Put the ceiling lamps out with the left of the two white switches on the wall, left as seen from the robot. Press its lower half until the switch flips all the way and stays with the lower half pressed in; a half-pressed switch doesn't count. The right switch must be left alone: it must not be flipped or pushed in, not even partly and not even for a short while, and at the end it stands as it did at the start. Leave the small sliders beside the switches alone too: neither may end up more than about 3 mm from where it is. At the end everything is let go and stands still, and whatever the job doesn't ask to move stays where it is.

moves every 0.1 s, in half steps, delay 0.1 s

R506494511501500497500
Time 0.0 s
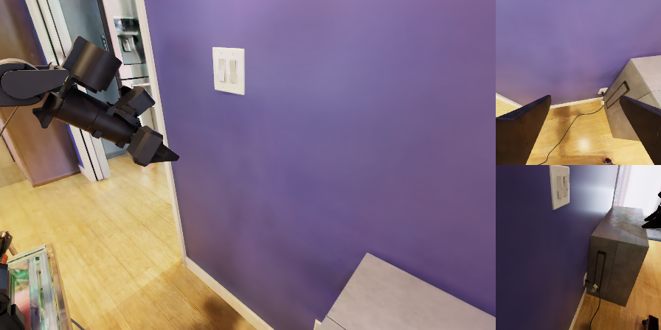C527 R459550370558565550565500424086

R521478537506496492500
R539454576513492483500
R550436614519490475500
R551426643524488471500
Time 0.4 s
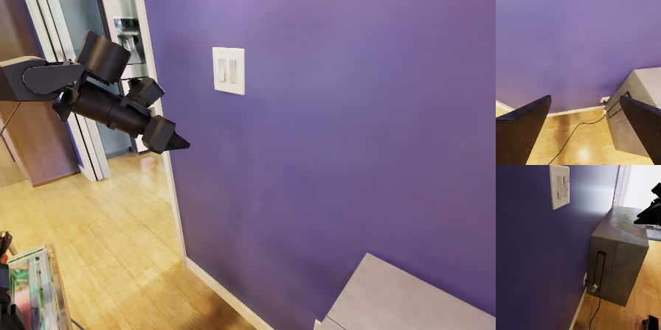C527 R464545381561557555568499426086

R545424660527486467500
R531426669529486469500
R515434668530488471500
R501444652529488475500
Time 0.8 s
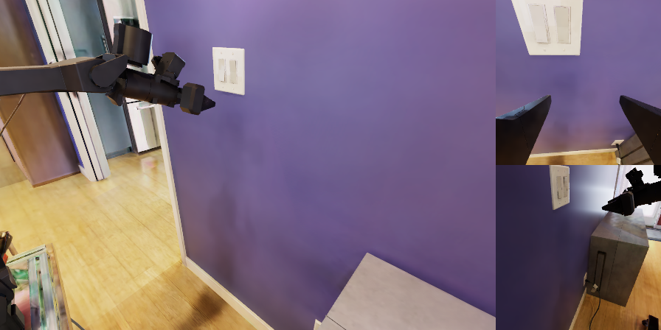C527 R473530418565529570574497433086

R492458630529490479500
R487470598523492486500
R489482559514496491500
R495490523505498496500
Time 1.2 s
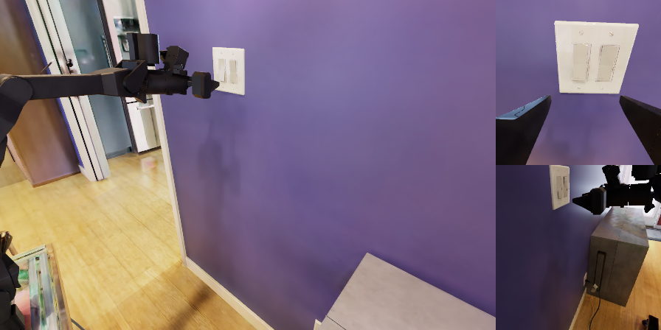C527 R471526438562512577578498437086

R501494502
hold
hold
hold
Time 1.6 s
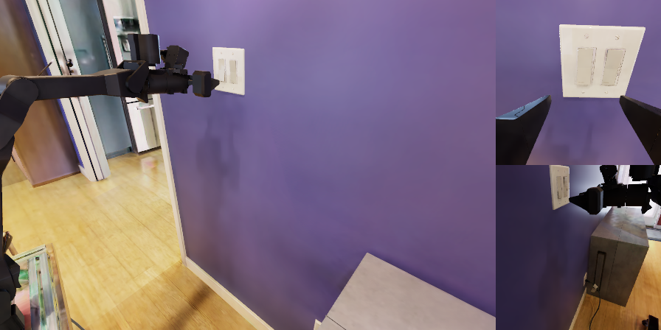C527 R471525440563511577578498437086

hold
R505496509500500500460
R512498517499500503460
R515500518497500503460
R514502516495500504460
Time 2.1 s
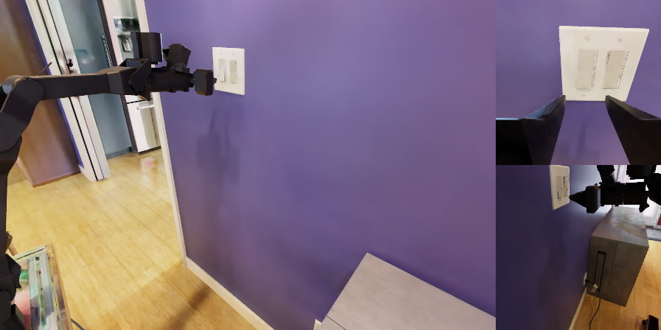C527 R473525442563512577578498437038

R513500514497500503472
R510500509498500501485
R508500510
R510500509
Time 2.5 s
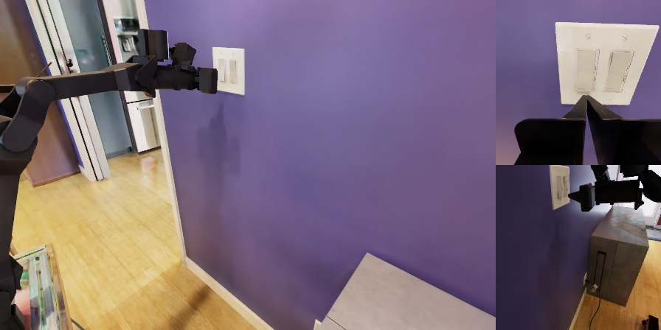C527 R475525444562514577578499437000

R508498510
R508498510
R508500510
R507500508499500503500
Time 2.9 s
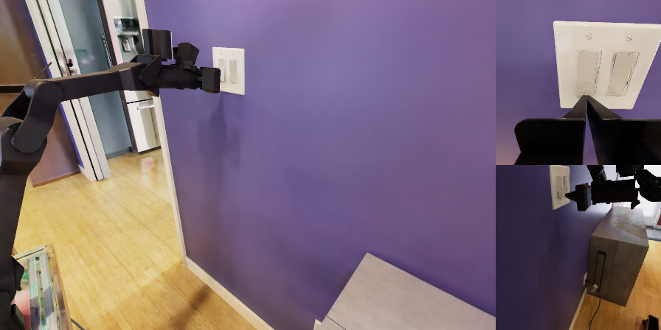C527 R476524446562514577578499437000

R506500506
R506500506
R506500506
R507502508
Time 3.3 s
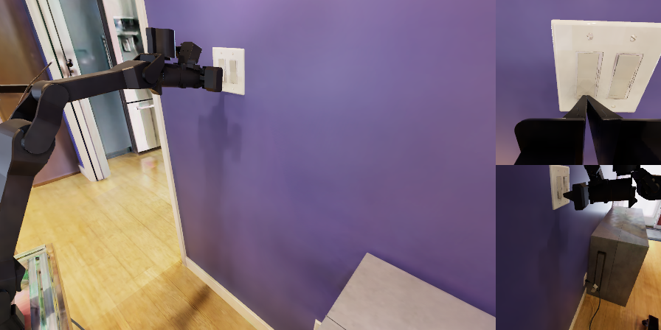C527 R478524447562515577578499437000

R504500507
R504500507
R504500507
R506500506
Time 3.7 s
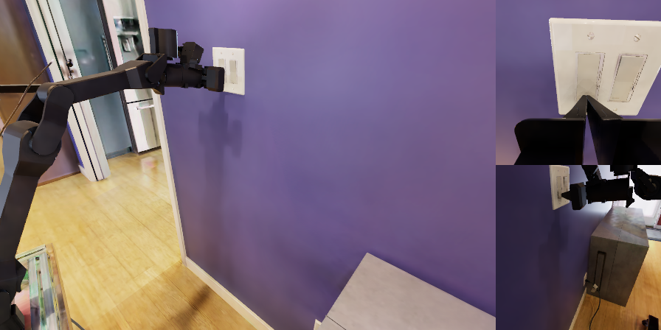C527 R479525449562515577578499437000

R507500508
R504500507
R503502503
hold
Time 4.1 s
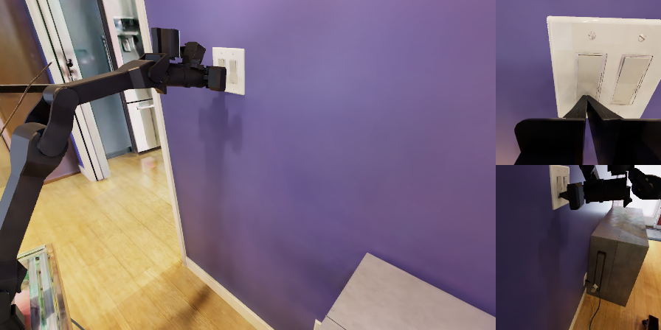C527 R479525450562516577578499437000

hold
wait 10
R495502491
R488504483
R486502484
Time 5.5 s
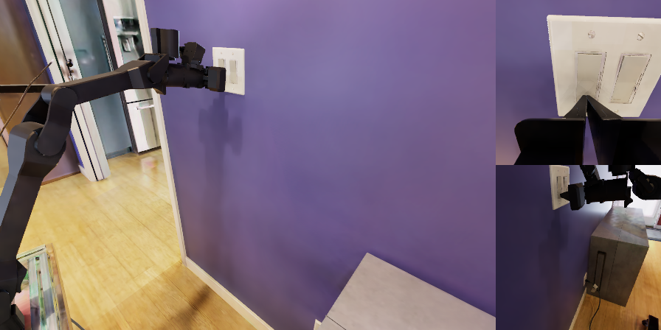C527 R479525449562516577578499437000

R488498485500500500540
R488500485500500500540
R488500483500500500540
R488500485500500500540
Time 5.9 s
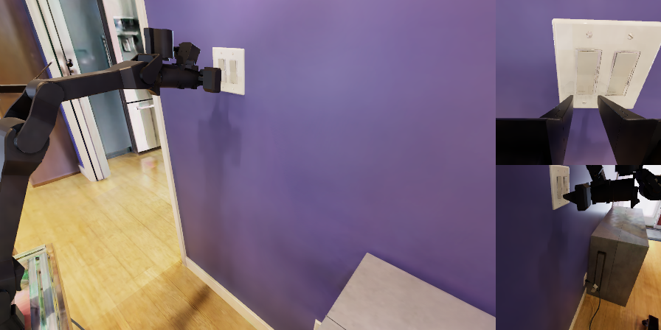C527 R476525446562516577578499438039

R489500487500500500538
R492498488500500500526
R494500489500500500505
R493500492
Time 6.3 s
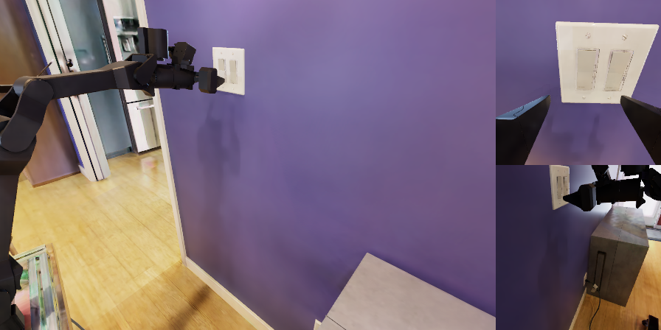C527 R474525443562516577578499438086

R493500492
R495502491
R493500492
R496500493
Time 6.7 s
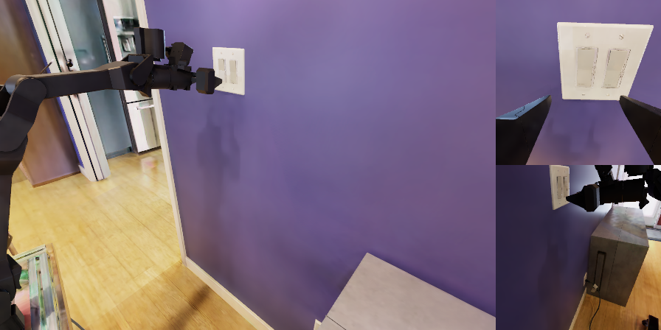C527 R473525441562516577578499438086

R496500493
R496498493
R495498491
R493500492
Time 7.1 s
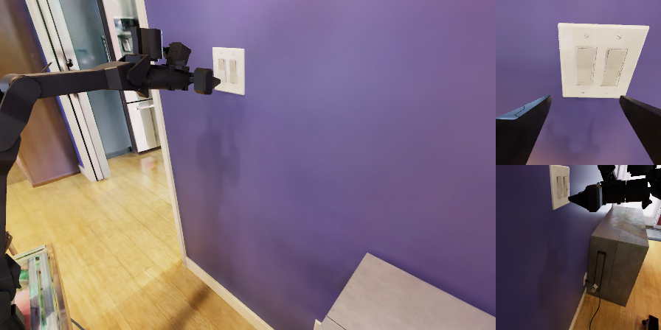C527 R472525440562516577578499438086

R496500493
R494502494
R496502493
hold
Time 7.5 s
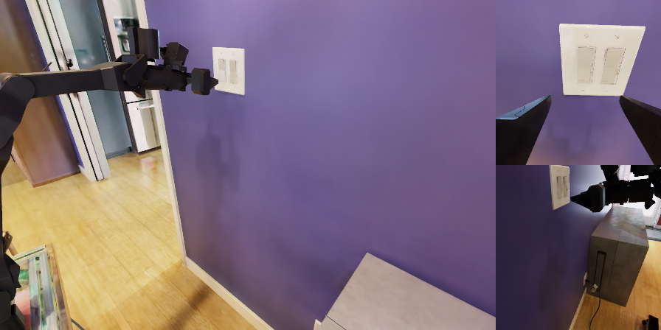C527 R470525438562516577578498438086

hold
hold
hold
hold
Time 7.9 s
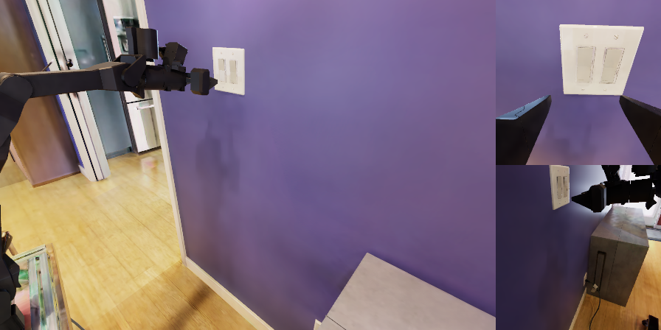C527 R470525438562516577578499438086

hold
hold
hold
hold
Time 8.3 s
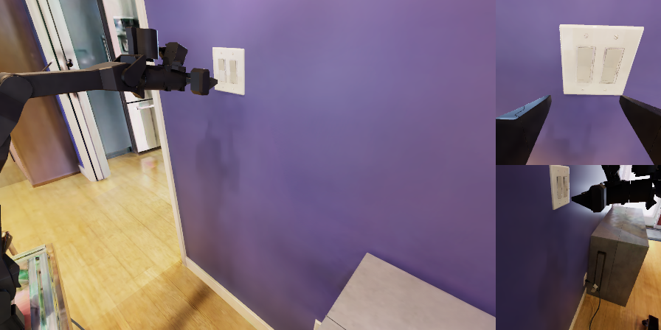C527 R470525438562516577578499438086

hold
hold
hold
hold
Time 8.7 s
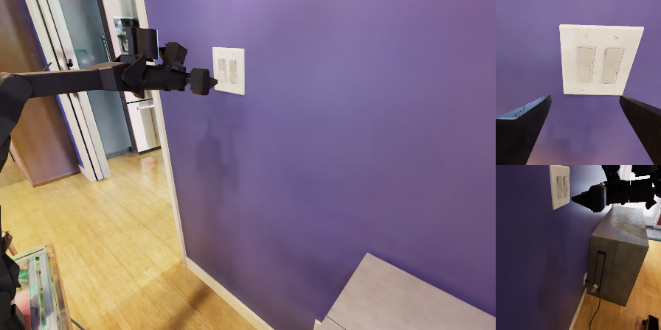C527 R470524438562516577578499438086

hold
hold
hold
hold
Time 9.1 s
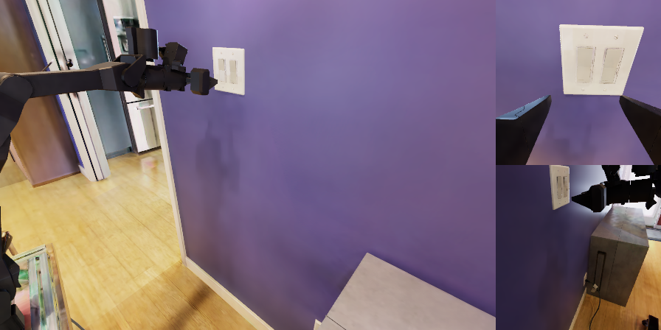C527 R470524438562516577578499438086

done
